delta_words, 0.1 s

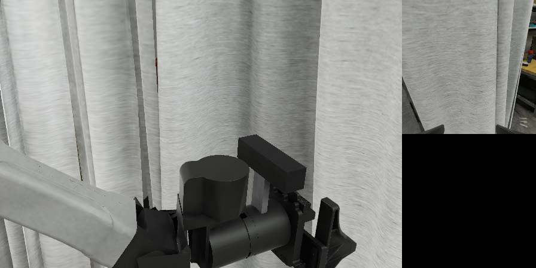R 166 376 511, 88 3 48, 48 2 -88, 74. Camera 624, 0 42 91, 100 0 0

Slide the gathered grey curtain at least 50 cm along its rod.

done
